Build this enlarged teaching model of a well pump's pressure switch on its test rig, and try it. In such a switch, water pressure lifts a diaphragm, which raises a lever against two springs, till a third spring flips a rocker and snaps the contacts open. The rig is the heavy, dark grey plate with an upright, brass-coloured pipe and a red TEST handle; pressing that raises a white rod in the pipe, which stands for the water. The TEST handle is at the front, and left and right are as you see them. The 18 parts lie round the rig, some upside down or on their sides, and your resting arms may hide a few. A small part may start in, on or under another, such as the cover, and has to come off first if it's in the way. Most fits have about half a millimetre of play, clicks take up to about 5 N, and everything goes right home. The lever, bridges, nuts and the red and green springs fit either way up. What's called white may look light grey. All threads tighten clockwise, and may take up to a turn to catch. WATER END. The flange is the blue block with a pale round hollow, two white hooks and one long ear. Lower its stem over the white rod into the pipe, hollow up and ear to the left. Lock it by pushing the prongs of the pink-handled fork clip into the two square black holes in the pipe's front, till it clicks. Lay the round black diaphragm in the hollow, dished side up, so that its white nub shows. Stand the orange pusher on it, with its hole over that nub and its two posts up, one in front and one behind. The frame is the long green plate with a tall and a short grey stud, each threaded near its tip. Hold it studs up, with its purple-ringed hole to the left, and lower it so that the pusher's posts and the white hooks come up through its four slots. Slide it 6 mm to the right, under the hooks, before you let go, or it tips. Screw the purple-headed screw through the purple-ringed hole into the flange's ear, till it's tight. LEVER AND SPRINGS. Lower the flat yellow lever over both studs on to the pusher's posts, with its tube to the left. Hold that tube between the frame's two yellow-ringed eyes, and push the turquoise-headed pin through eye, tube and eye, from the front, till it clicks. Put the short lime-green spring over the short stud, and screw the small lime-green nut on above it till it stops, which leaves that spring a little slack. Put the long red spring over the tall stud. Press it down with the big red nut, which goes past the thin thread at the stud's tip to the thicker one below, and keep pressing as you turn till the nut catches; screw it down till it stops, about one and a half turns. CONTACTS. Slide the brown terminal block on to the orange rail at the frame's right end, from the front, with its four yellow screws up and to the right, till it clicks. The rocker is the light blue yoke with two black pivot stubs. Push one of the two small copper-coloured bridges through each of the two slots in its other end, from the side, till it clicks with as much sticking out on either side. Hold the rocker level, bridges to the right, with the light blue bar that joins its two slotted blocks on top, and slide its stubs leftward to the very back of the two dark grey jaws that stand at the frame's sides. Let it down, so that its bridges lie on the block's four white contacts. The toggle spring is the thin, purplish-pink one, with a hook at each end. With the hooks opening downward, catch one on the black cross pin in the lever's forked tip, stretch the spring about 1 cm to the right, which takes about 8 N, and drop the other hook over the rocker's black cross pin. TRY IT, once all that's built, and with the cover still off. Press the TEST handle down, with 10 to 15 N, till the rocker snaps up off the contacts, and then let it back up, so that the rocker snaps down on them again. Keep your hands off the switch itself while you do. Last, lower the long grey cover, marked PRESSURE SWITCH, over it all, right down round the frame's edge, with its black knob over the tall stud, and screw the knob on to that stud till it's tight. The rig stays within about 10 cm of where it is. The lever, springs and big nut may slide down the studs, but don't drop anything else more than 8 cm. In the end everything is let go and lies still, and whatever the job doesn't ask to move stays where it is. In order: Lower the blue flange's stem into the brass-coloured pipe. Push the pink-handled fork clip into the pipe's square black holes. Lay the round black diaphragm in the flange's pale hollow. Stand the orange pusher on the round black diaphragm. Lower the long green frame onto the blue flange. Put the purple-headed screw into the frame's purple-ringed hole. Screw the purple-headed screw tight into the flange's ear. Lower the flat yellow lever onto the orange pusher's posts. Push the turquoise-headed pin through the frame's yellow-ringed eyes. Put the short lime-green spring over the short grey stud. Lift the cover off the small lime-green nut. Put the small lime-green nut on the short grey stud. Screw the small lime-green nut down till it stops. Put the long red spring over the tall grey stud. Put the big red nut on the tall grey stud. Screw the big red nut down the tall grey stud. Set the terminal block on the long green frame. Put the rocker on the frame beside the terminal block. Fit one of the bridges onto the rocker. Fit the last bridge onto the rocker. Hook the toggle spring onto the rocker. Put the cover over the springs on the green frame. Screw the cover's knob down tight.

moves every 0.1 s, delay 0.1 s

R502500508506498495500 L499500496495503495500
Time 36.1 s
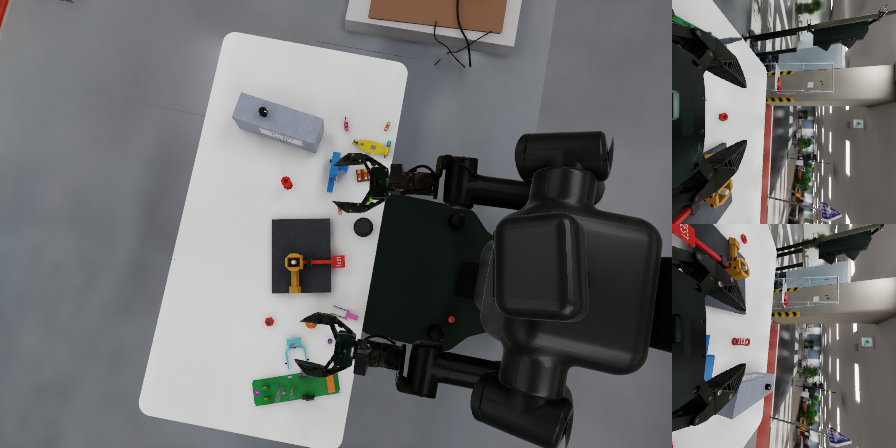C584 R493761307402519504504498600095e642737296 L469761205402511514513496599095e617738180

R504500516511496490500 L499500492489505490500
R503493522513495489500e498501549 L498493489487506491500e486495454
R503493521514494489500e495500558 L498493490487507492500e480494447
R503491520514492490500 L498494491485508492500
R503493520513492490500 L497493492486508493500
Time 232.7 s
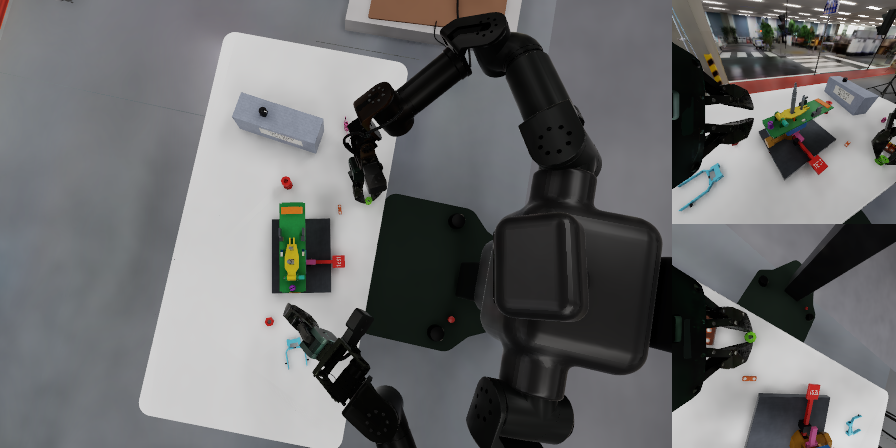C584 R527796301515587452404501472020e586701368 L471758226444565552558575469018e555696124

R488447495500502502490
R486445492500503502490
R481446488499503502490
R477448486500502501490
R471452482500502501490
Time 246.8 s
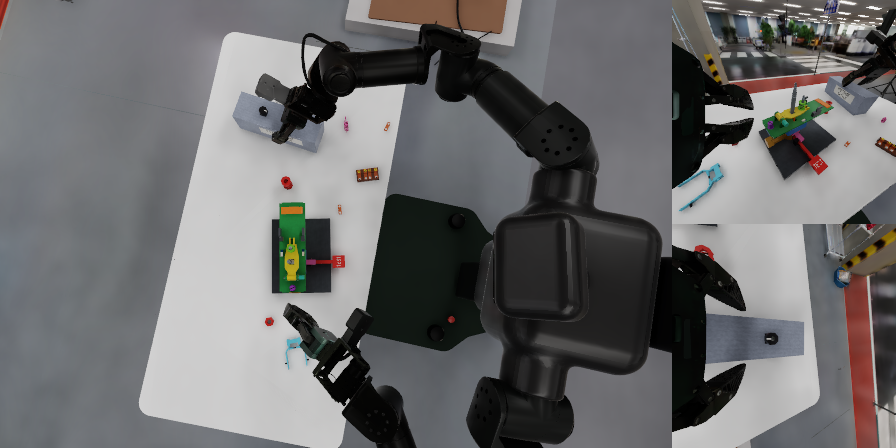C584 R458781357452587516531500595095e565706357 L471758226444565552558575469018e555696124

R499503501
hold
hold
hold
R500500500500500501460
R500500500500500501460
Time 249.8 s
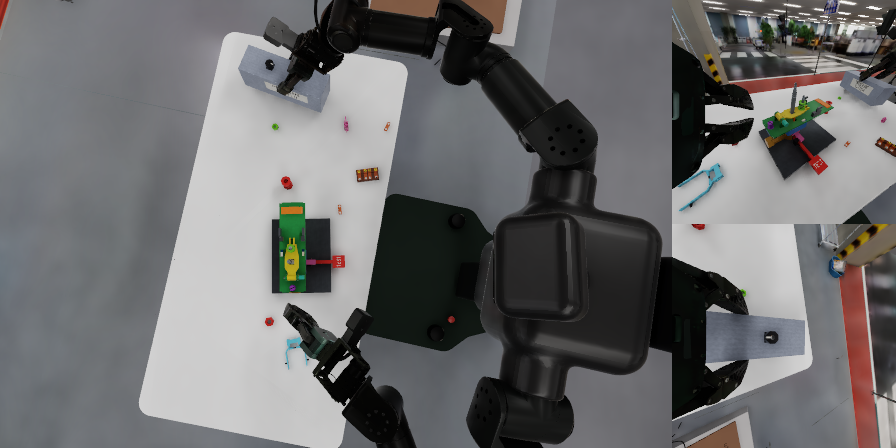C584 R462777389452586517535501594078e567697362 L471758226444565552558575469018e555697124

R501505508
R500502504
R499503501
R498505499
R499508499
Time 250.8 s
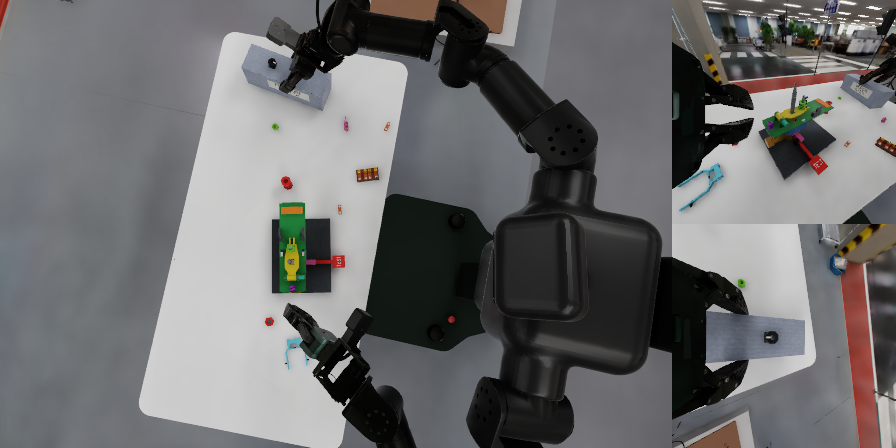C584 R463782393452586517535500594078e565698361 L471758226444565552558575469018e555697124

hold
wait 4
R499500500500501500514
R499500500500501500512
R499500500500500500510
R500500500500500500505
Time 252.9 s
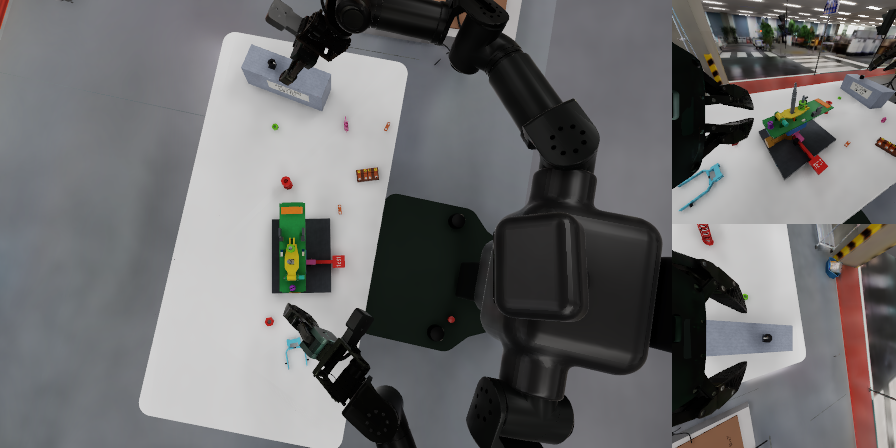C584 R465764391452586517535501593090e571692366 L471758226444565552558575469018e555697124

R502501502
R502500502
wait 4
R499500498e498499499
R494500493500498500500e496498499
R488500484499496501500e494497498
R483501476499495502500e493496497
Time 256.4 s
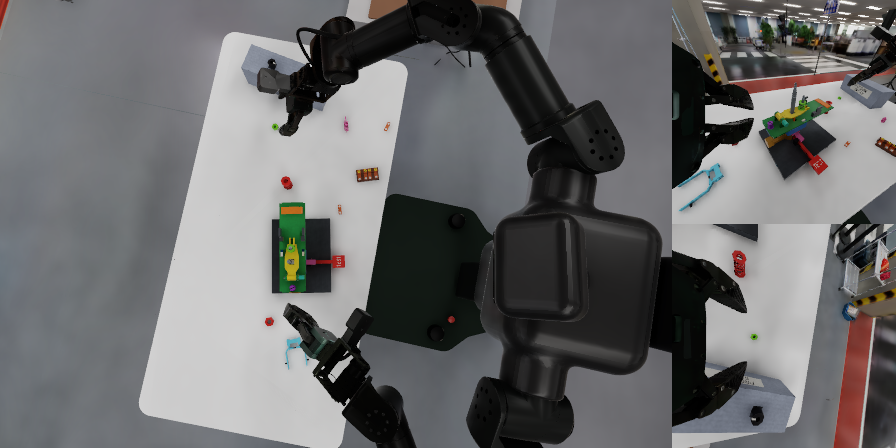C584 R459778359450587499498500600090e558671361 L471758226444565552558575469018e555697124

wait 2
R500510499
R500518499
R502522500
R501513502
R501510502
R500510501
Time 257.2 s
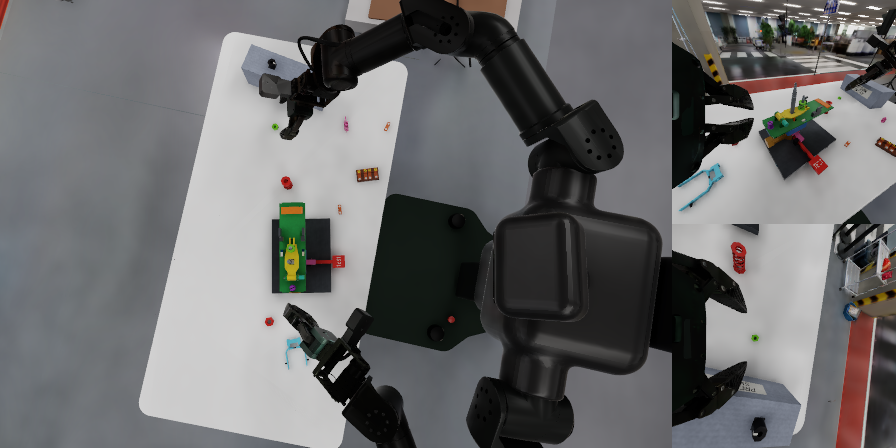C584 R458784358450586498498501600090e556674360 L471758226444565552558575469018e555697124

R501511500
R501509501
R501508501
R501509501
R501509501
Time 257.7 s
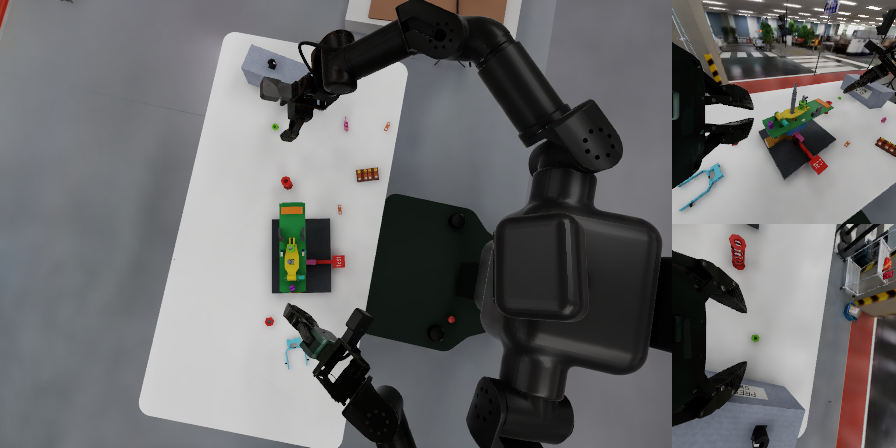C584 R458788358450586498498501600090e556676359 L471758226444565552558575469018e555697124

R501507502
R501504502
R500502501
hold
hold
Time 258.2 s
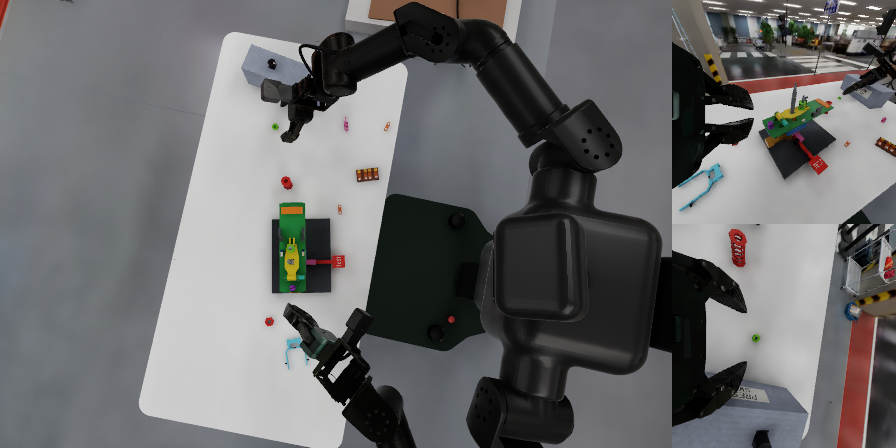C584 R458790358450586499498501600090e555678358 L471758226444565552558575469018e555697124

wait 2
R497506501500499500460
R494511501500498500460
R495512502501498500460
R496510502501499500466
R497507501500499500481
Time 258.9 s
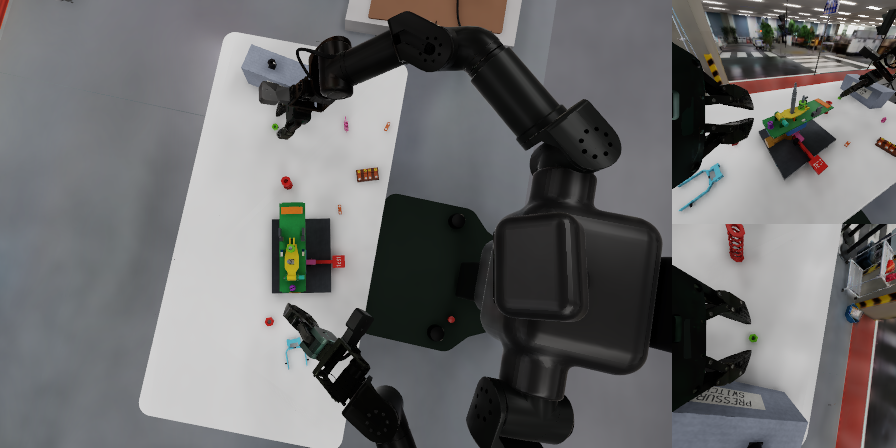C584 R456794358450586498496500600048e552681355 L471758226444565552558575469018e555697124

R497506501500499500490
R497506502
R497507501
R497507500
R498504500
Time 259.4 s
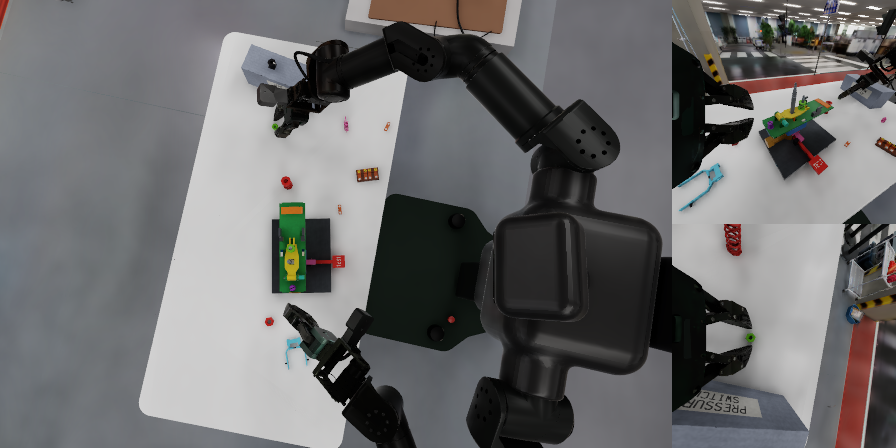C584 R455797358450586497495500600035e550684353 L471758226444565552558575469018e555697124

hold
hold
hold
hold
R500500500500500500466
R500500500500500500466
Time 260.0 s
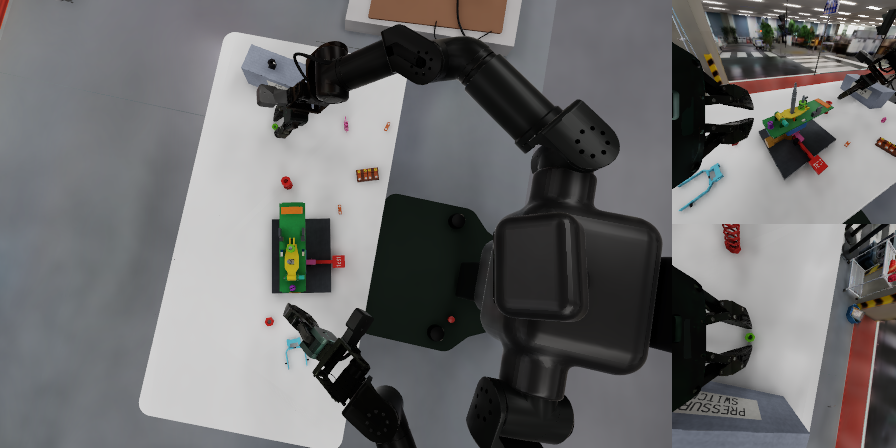C584 R454798359450586497495500600030e550684352 L471758226444565552558575469018e555697124

R500500500500500500476
R500500500500500500483
R500500500500500500483
R500500500500500500482
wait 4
R500480498500498500490
R500460495501496501490
R498446492503493504490
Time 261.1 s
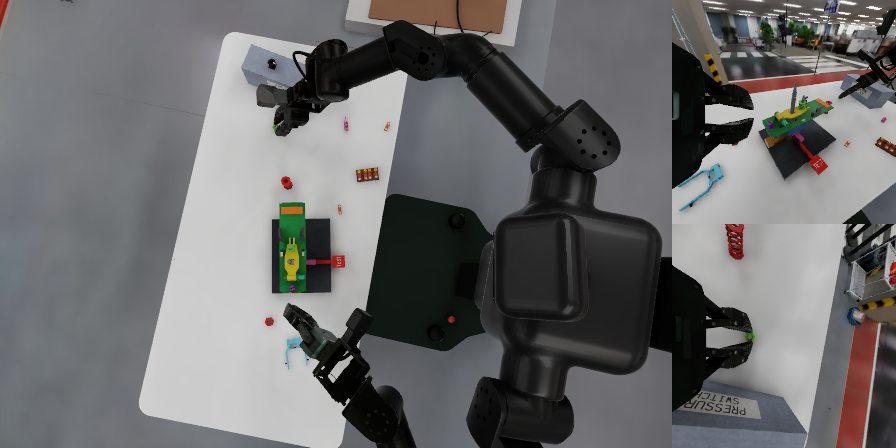C584 R455793357450587496493500600019e551681354 L471758226444565552558575469018e555697124

R502446484503489504490
R504448476504486503490
R504450472505484503490
R505456468506483503490
R506462467506483502490
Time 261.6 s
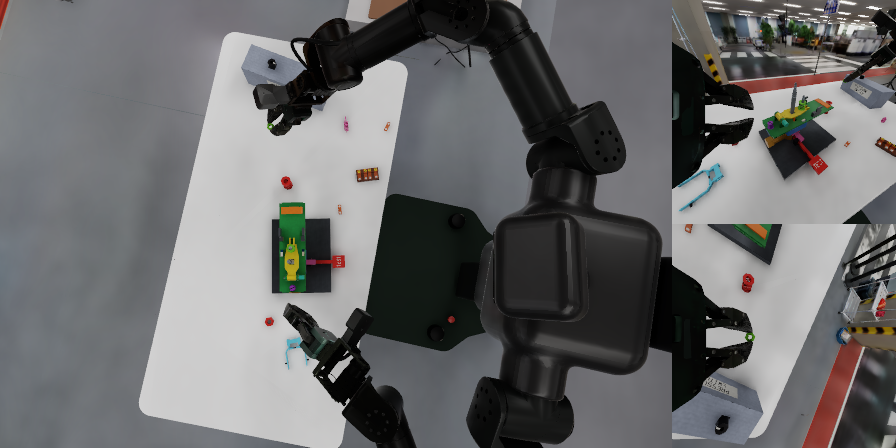C584 R455769348446584491473493596019e558665361 L471758226444565552558575469018e555697124

R506469465506482501490
R506473465507482501490
R506479466507483500490
R506482467506484500490
R504489479504489500490
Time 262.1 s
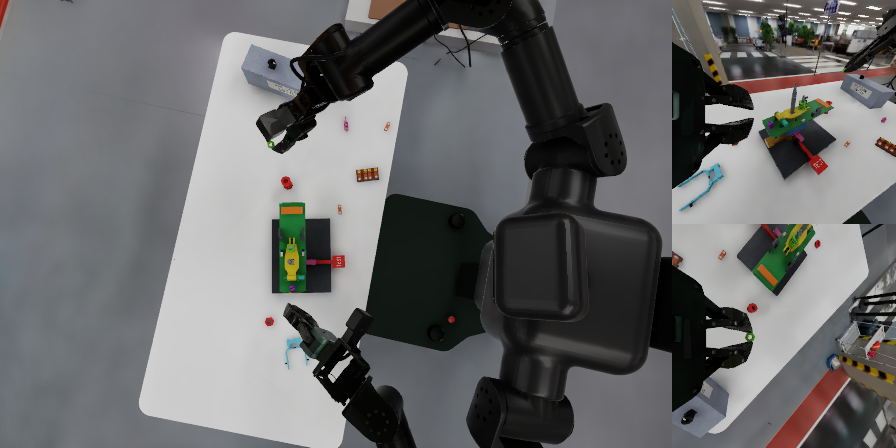C584 R459753329449584484442480579019e560653359 L471758226444565552558575469018e555697124

R505491478504488500490
R506491472505485499490
R504492477503490499490
R503493479504489500490
R505493472505484499490
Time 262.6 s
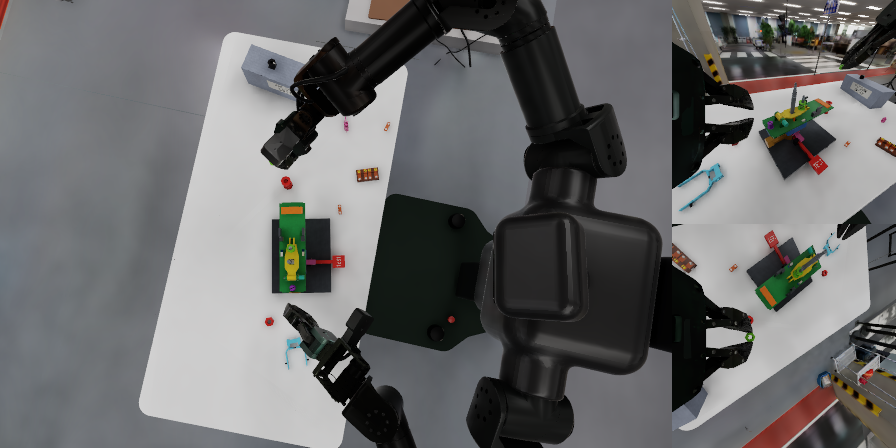C584 R461748317454586479426476563019e558648356 L471758226444565552558575469018e555697124

R503494478503489499490
R503496480503489500490
R505496472504484499490
R506496465503482498490
R505496467503482498490
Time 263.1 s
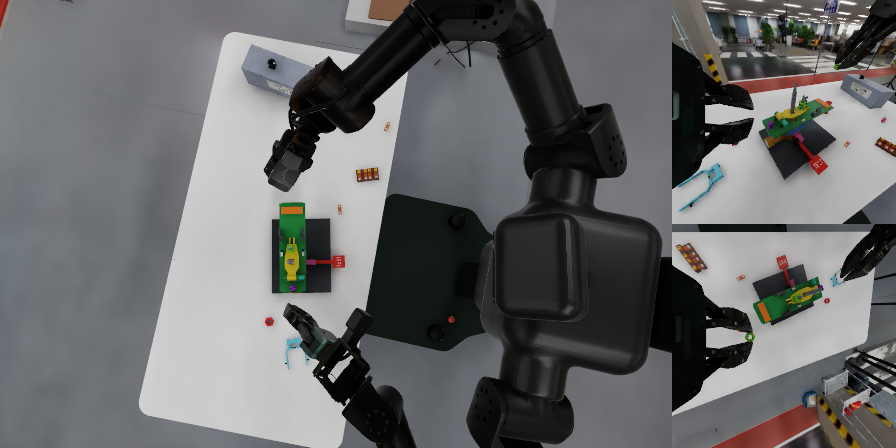C584 R464746303462589473412475540019e554644350 L471758226444565552558575469018e555697124

R504497469503482497490
R503498468502482497490
R503501470501482497490
R504502471501482496490
R503503473500482496490
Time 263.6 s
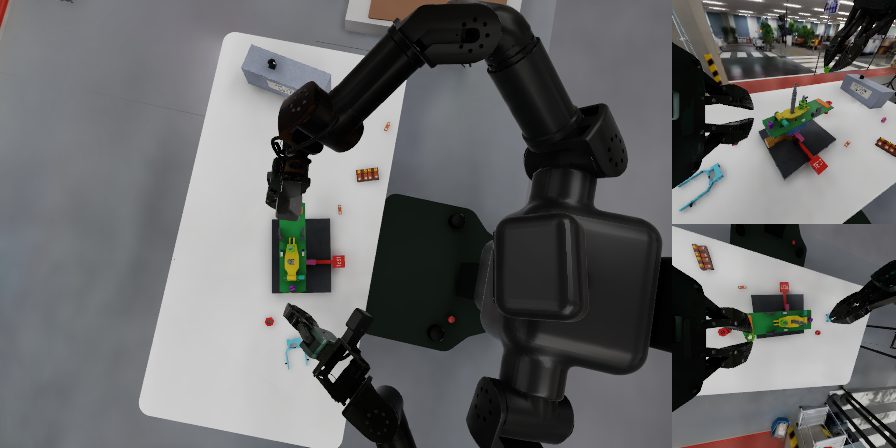C584 R467746286479592466402480507019e548643342 L471758226444565552558575469018e555697124

R502503473499482496490
R502506476499483495490
R502506475498483495490
R502507478497484494490
R501507481497485494490
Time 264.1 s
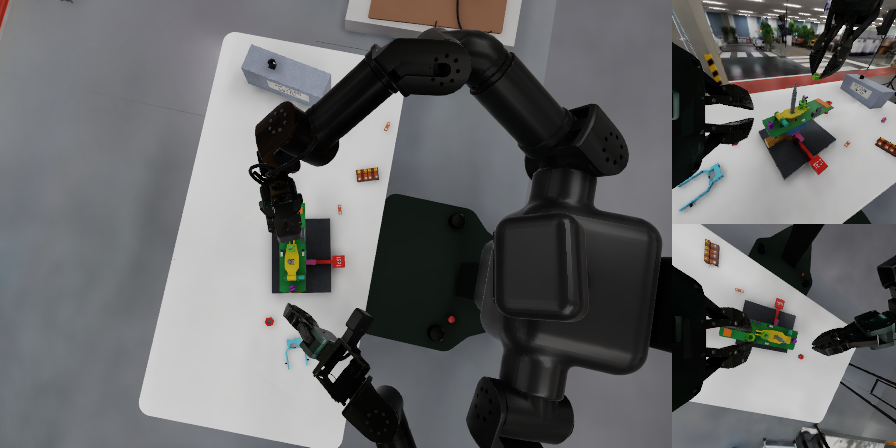C584 R471748272501592460404490474019e539650333 L471758226444565552558575469018e555697124

R499505489498492497490
R499505490498492496490
R501505490497489494490
R499507489497491495490e490533486
R498508495498495497490e494526492
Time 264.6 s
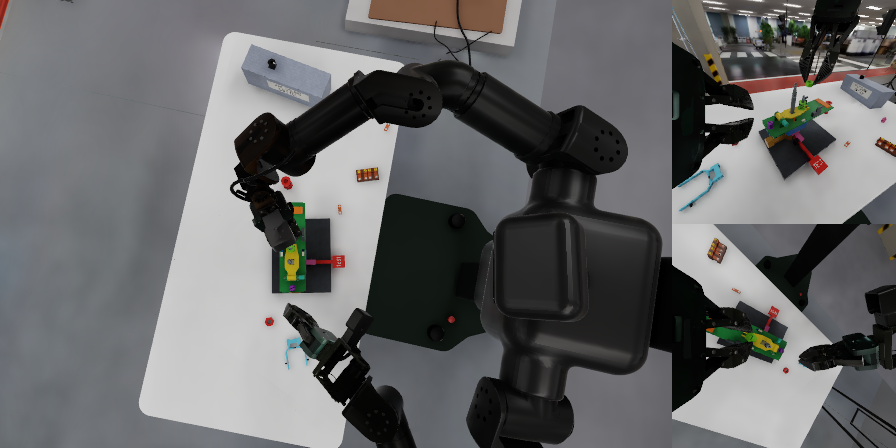C584 R472750266518589458410497456019e533661325 L471758226444565552558575469018e555697124

R498506494497498499490
R499507497499498499490
R500507498500497498490
R500507497499497498490
R499506498
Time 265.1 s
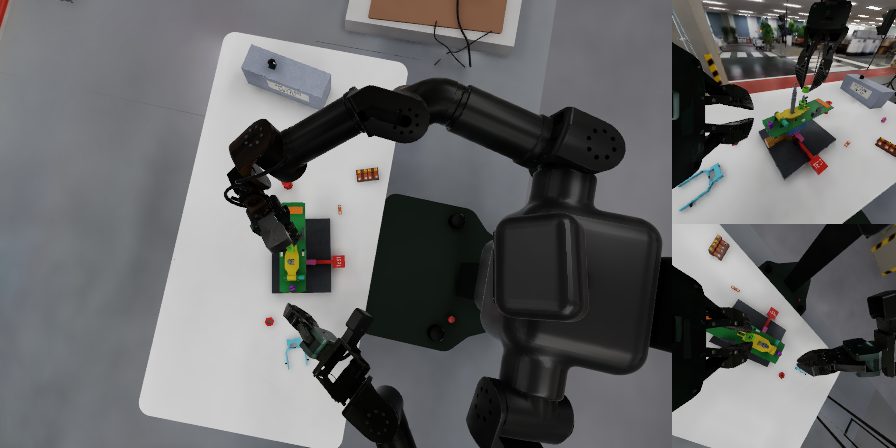C584 R472754264525587457414500449019e531671321 L471758226444565552558575469018e555697124

R499503500
Re501505502
Re501505502
hold
hold
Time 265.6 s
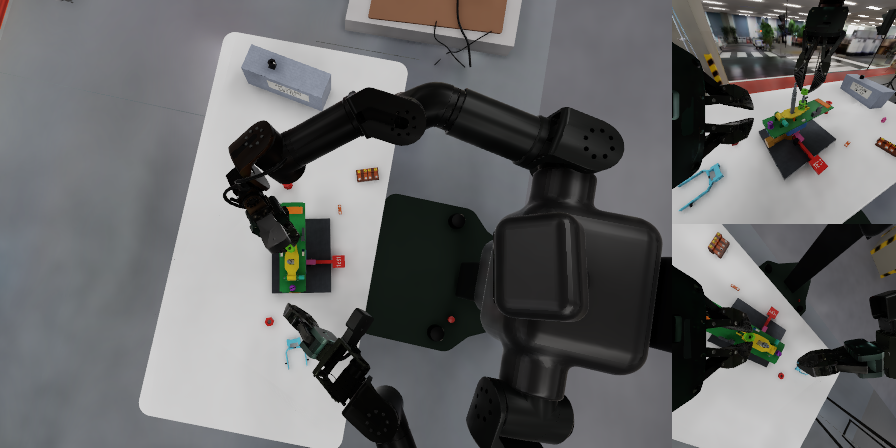C584 R472755263526586457414500448019e531674320 L471758226444565552558575469018e555697124

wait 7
R500501500
R500501501
R500504501
R499506501
R500508500
R501507499
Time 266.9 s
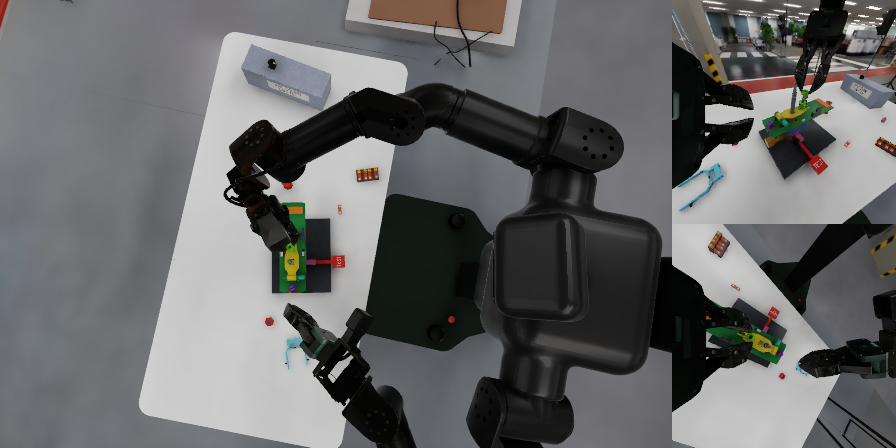C584 R472757264526586457414500449019e531675320 L471758226444565552558575469018e555697124

R500507499
R500507499
R501505500
R500503500e501507501
R500502500e501506500
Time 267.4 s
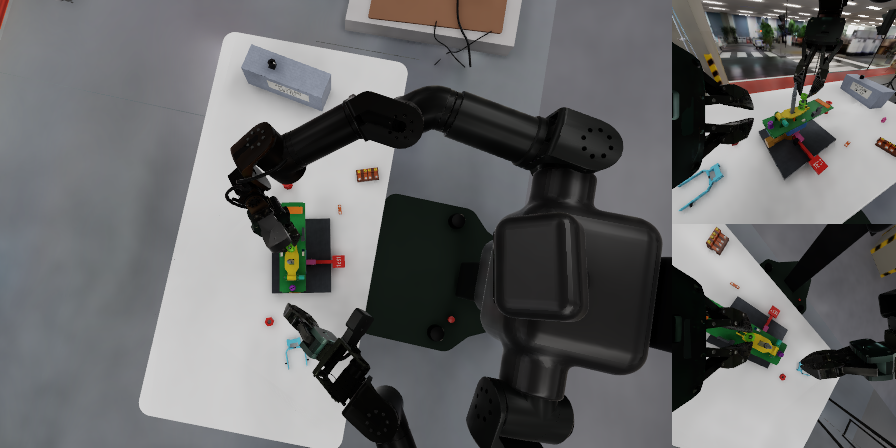C584 R472759264526587457414500448018e531677319 L471758226444565552558575469018e555697124

hold
hold
hold
hold
hold
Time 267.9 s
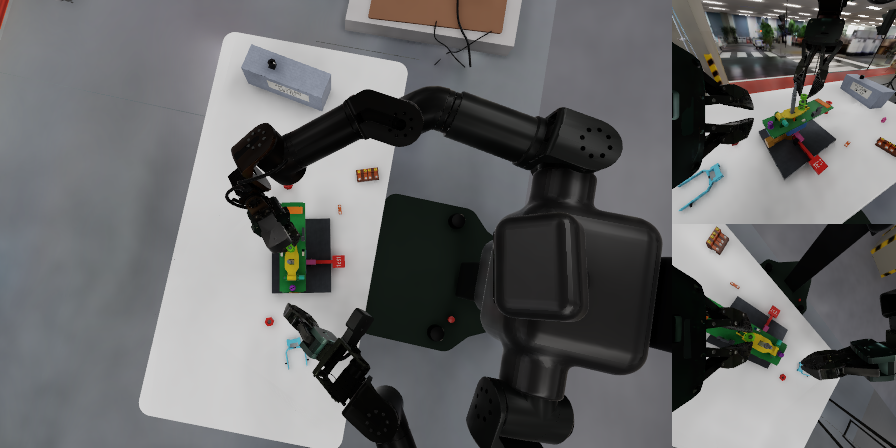C584 R472760264526586457414500449018e531678320 L471758226444565552558575469018e555697124

R500500500501507500490
R500500500501515500490
R502501500500517500490
R503501500500518500490
R503501501501518500490
R503501500501517500490
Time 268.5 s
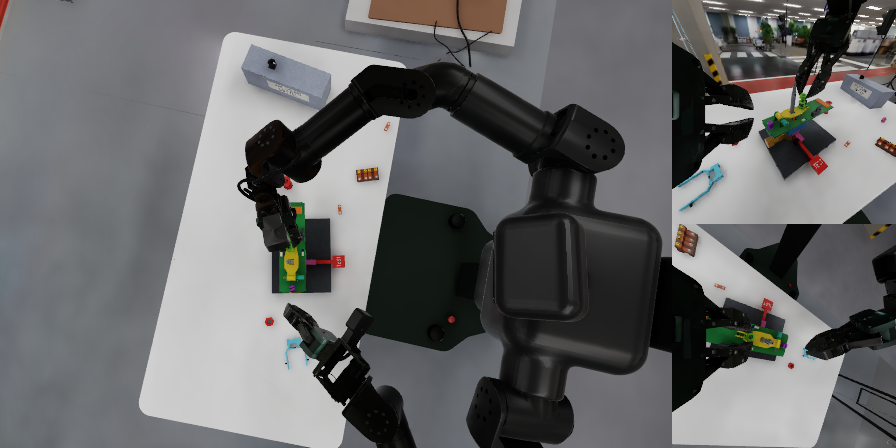C584 R471760264512587451403500475018e535670330 L471758226444565552558575469018e555697124

R502501500500517500490
R502500500500518500490
R502500500500518500490
R502500500500517500490
R502500500500517500490
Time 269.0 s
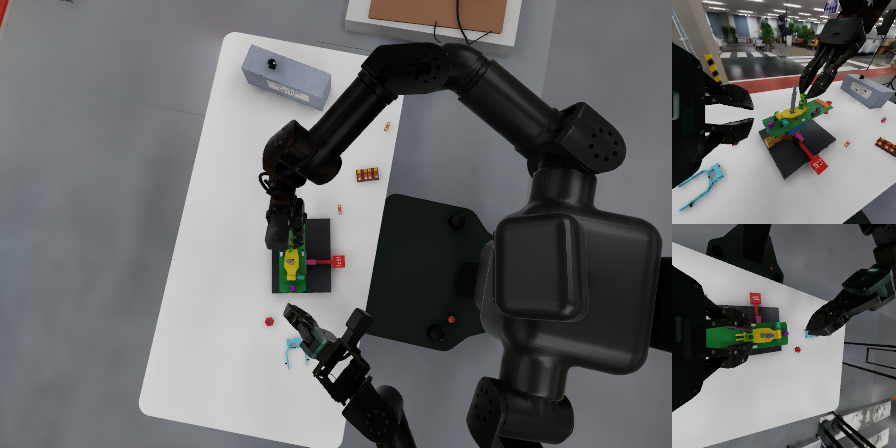C584 R471760264495587450400500510018e538665338 L471758226444565552558575469018e555697124

R502500499500518500490
R502500499500518500490
R502500500500517500490
R502501500500517499490
R502501499500518499490
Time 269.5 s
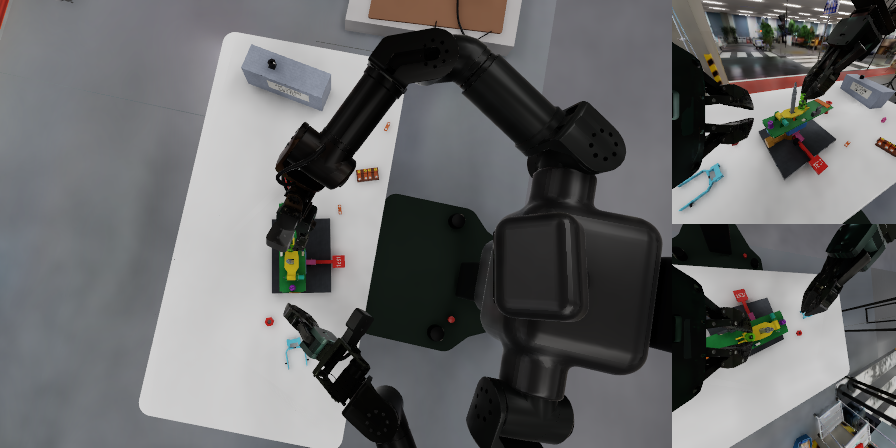C584 R471760264480586454408500539018e541665341 L471758226444565552558575469018e555697124

R501500499500510500490
hold
hold
hold
R501500500500500500514
R501500500501500500510
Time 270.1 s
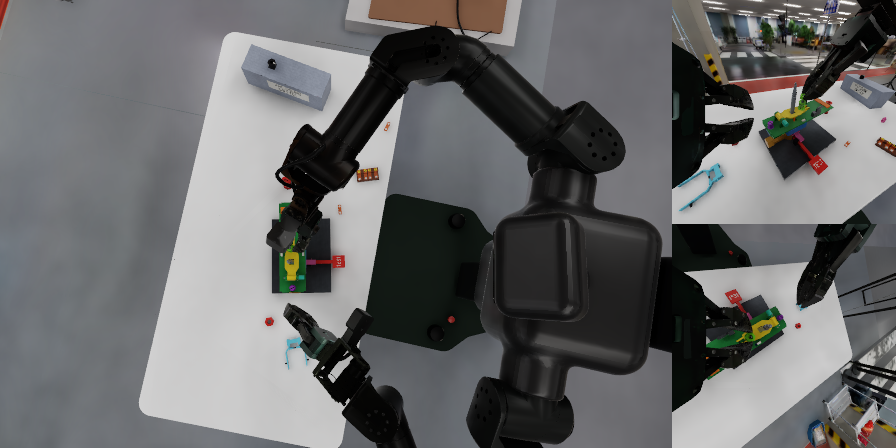C584 R472760264474587457415501553018e541666342 L471758226444565552558575469018e555697124

R501500500501500500508
R500499498
hold
hold
hold
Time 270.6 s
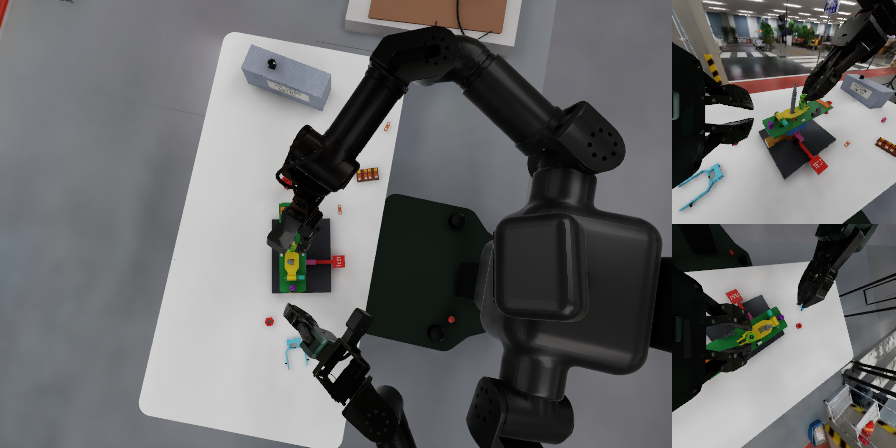C584 R472760264474587458415500553027e541666342 L471758226444565552558575469018e555697124

R500501500500492500500
R501503500499485500500
R500504503500484500500
R500504504501483500500
R498502503501483500500
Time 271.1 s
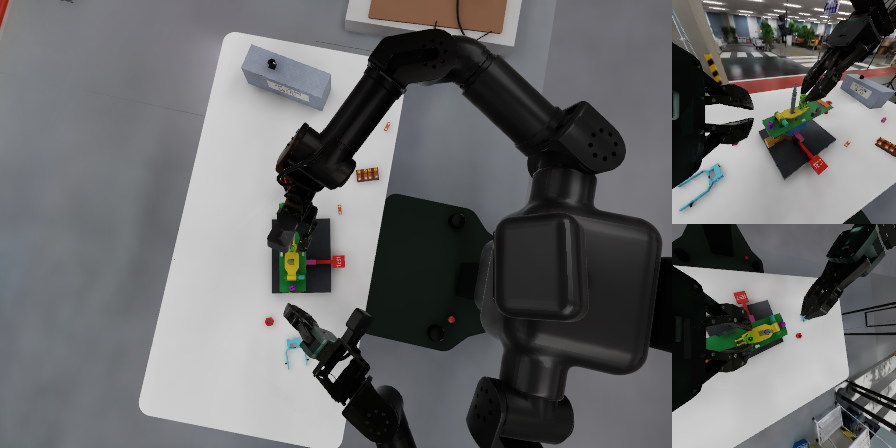C584 R472760263484586452406501534027e540666341 L471758226444565552558575469018e555697124

R499503504501484500500
R499503504501484500500
R499503503501483500500
R498503503501483500500
R499504503501484500500
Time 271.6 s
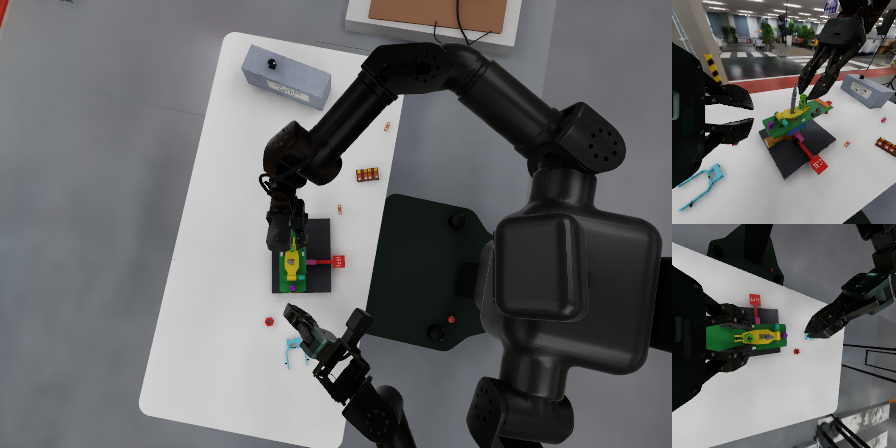C584 R472760263498586450400500504027e538666337 L471758226444565552558575469018e555697124

R498504503501484500500
R499504503500483500500
R498503503500484500500
R498504504501484500500
R498503502501484500500
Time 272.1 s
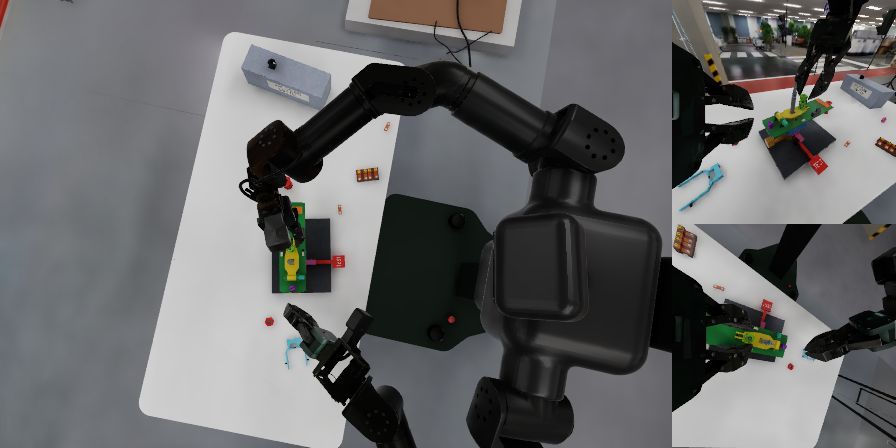C584 R472760263514586451404500472027e534671330 L471758226444565552558575469018e555697124

R498503501501484500500
R497502501500491500500
R497503501
R499502502
hold
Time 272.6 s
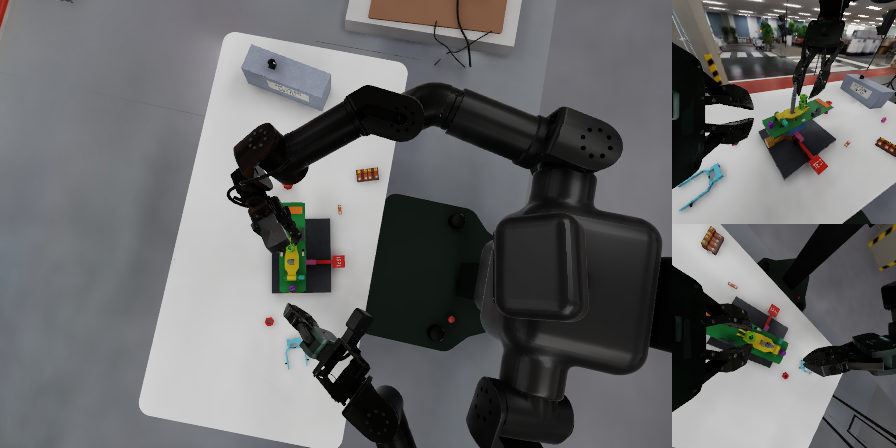C584 R471760264524587456412501453027e531678321 L471758226444565552558575469018e555697124

hold
R501501500500500500473
R501501500500500500473
R501500500500500500482
R500500501500500500483
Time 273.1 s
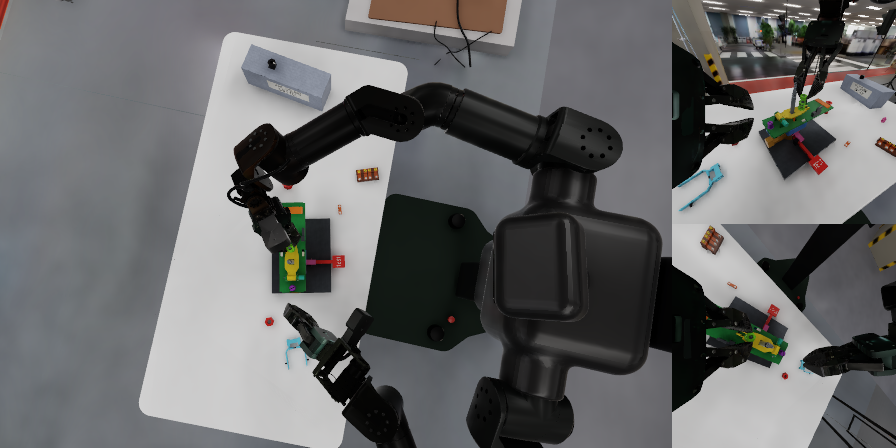C584 R472760264524586456412501453018e532677322 L471758226444565552558575469018e555697124

R500500501500500500483
R500500500500500500483
R500500500500508500490
R500500500500515500490
R503501500501516500490
R503501500501517500490
R503501500500517500490
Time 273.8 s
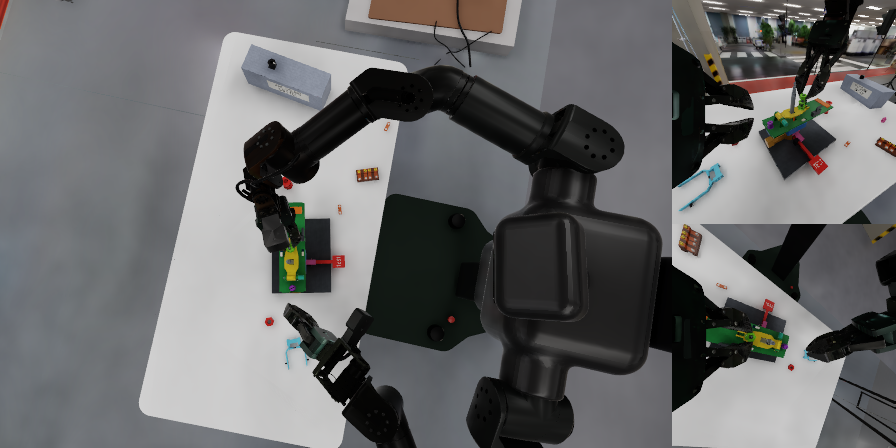C584 R471760264514587452404501473018e534672329 L471758226444565552558575469018e555697124

R503501500500516500490
R503501500500516500490
R502501500500517500490
R502501500500517500490
R502501500500516500490
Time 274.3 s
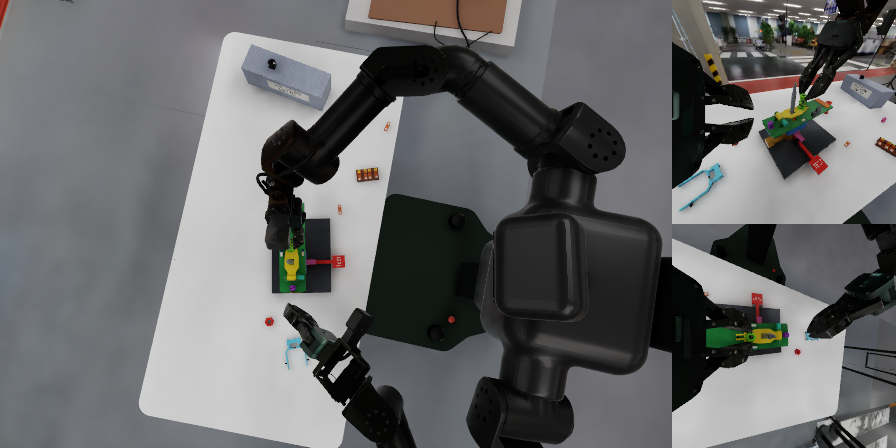C584 R471760264499586450400501502018e538667337 L471758226444565552558575469018e555697124

R502501499500516500490
R502501500501517500490
R502501500501517500490
R502501500500517499490
R502501499499517499490
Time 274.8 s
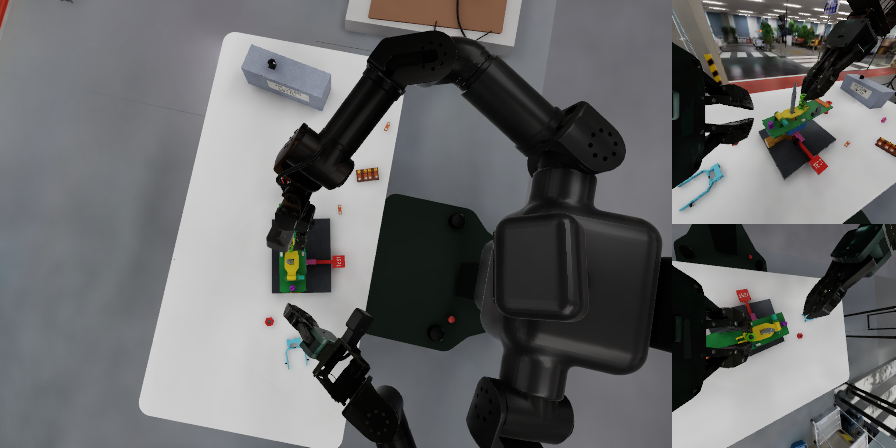C584 R471761264482587454407500537018e540666341 L471758226444565552558575469018e555697124

R502501499500516500490
R502500500500509500490
hold
hold
hold
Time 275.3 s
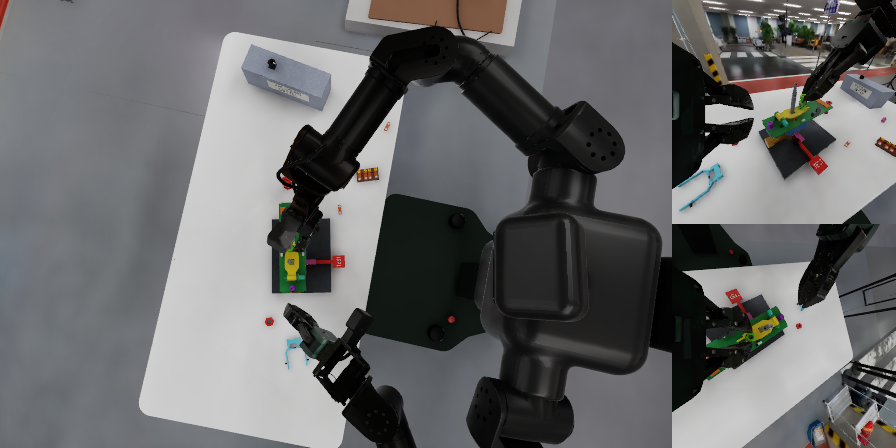C584 R472761264474587457415500553018e541668343 L471758226444565552558575469018e555697124

hold
R501501500500500500514
R500501500500500500510
R500500499500500500508
hold
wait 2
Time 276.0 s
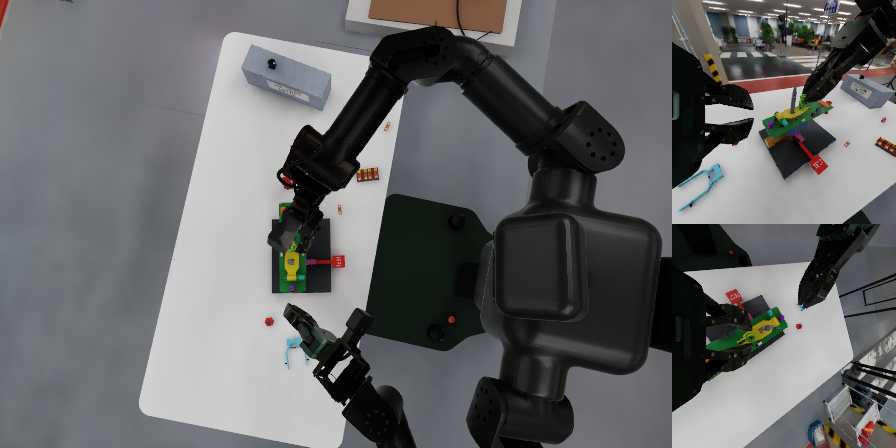C584 R472761264474587457415501553026e541668343 L471758226444565552558575469018e555697124

hold
R500499500500492500500
R500499500500485500500
R498501503501484500500
R499502502501483500500
R499501502501483500500
R499502503500484500500
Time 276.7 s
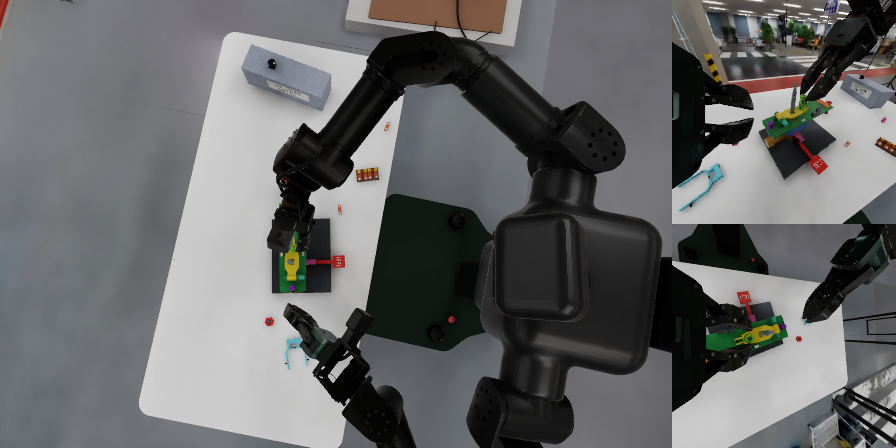C584 R472760263487587452404501527026e540666340 L471758226444565552558575469018e555697124

R499502503500484500500
R499503504501483500500
R499503502501483500500
R499503502501484500500
R499503503500484500500
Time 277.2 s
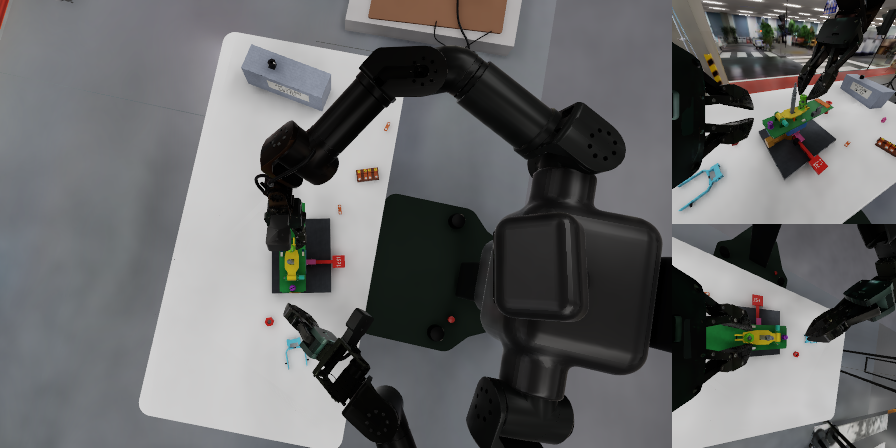C584 R472760263503587450400500495027e537668336 L471758226444565552558575469018e555697124

R499503503500483500500
R499504503501483500500
R499503501501484500500
R498503502500484500500
R498503502500483500500
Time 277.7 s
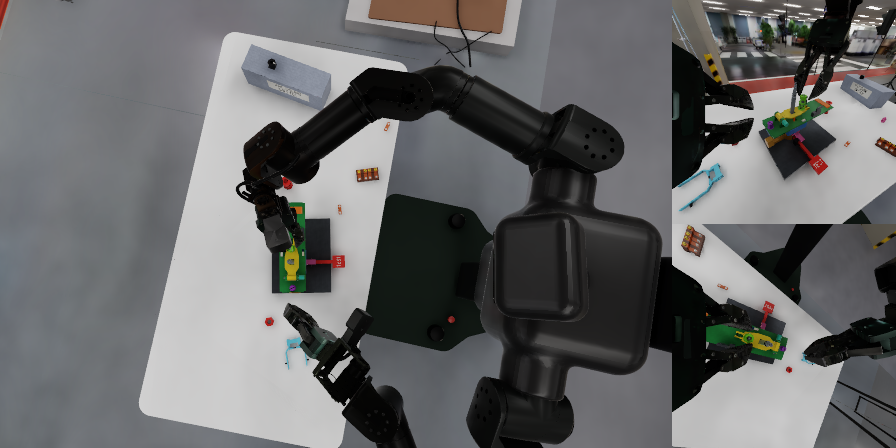C584 R472760263519586454407501463027e533673328 L471758226444565552558575469018e555697124

R498503501500491500500
R497502500
hold
hold
hold
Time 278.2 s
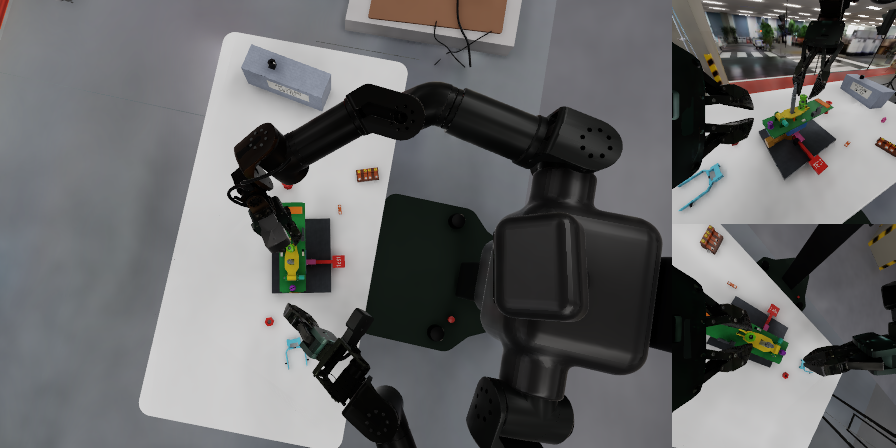C584 R471760264524586456412500453027e532678322 L471758226444565552558575469018e555697124

hold
R501500500500500500474
R501500500501500500474
R500500501501500500482
R500500501500500500483
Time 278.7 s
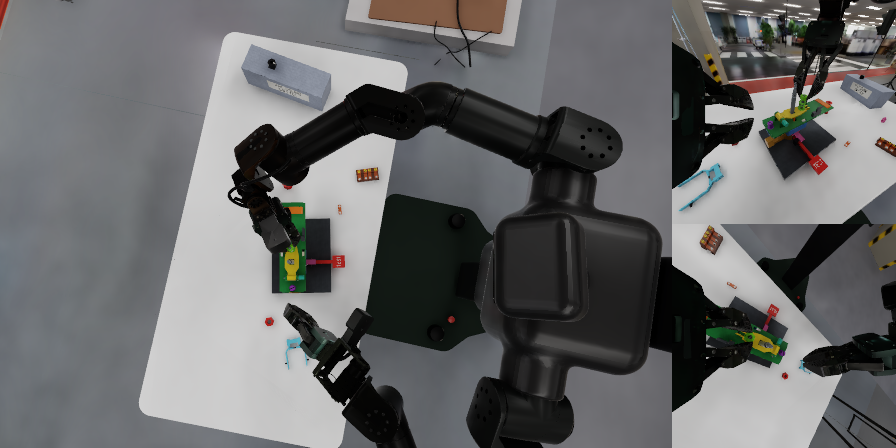C584 R472760264524587456412501453018e532677322 L471758226444565552558575469018e555697124

R500500501500500500483
R500500501500508500490
R500501501500515500490
R502500501500516500490
R502500501501517500490
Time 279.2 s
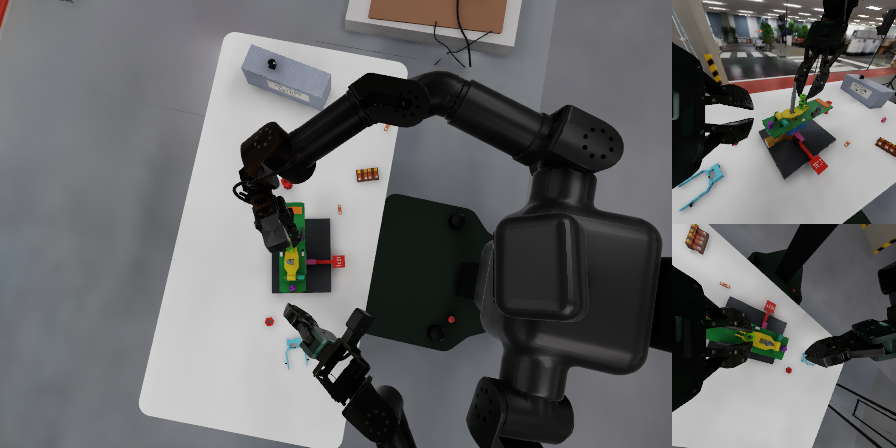C584 R471761263517586453406500466018e533674327 L471758226444565552558575469018e555697124

R502500501501517500490
R502500501500516500490
R502500501500517500490
R502500501500517500490
R502500500501516500490
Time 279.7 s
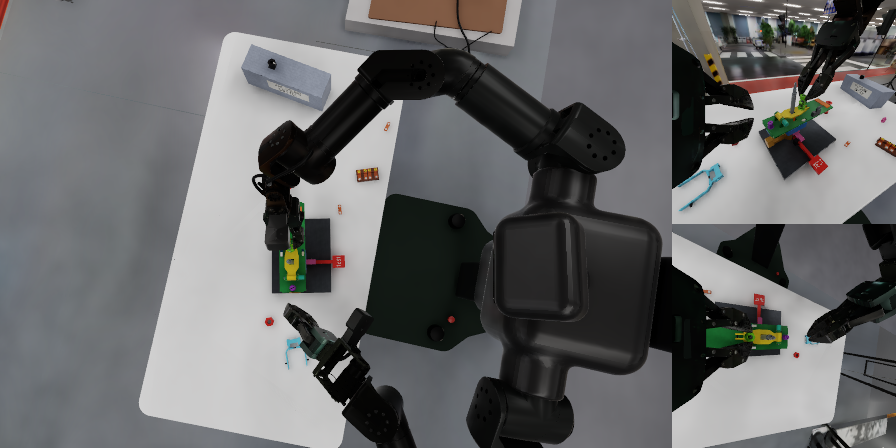C584 R471761263503586450400501496018e537668336 L471758226444565552558575469018e555697124

R502500500501517500490
R502500500500517500490
R502500500500517500490
R502500500500517500490
R502500500500516500490
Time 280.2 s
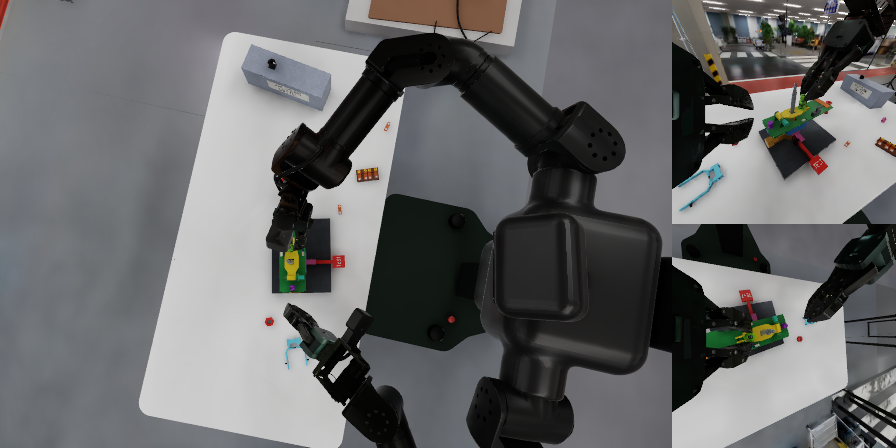C584 R471761264486587452404500528018e540667340 L471758226444565552558575469018e555697124

R502500500500516499490
R502500500500517499490
R502500500500509500490
R502500499
hold
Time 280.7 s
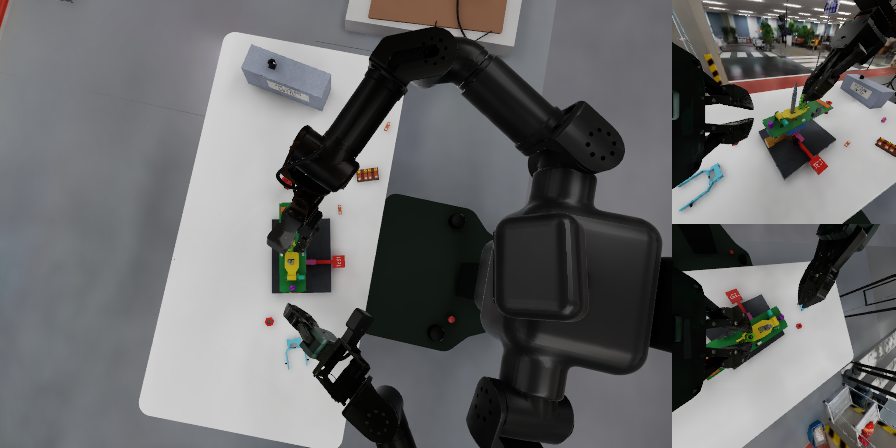C584 R472761264474587458415500553018e541668343 L471758226444565552558575469018e555697124

hold
R501500500500500500514
R501500500500500500510
R501500500500500500508
hold
hold
